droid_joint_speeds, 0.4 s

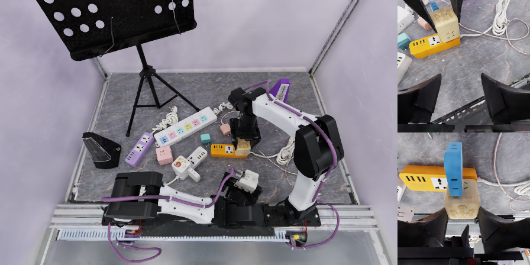R joints 28 107 83 -68 -1 28, 257 -140 89, -4 0 -100, 2 -100 0, 57. L joints -93 109 62 -1 -62 -43, 111 -119 87, 86 -37 -36, -41 -91 -3, 79. Camera -108 15 850, 49 3 -87, 1 -100 -3

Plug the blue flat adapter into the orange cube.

[0.04, -0.12, -0.26, 0.22, 0.04, 0.19, 0.51, 0.00, 0.00, 0.00, 0.00, 0.00, 0.00, 0.10]
